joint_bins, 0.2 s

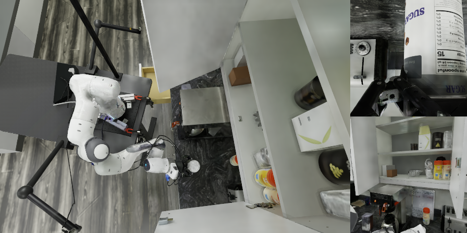R joints 92 -91 -136 -107 -64 199 -36, 607 -266 150, 85 17 -50, -20 98 1, 71. Camera 491 -353 1421, -6 30 -95, 98 19 0

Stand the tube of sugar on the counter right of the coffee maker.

126 127 129 128 127 127 128 105
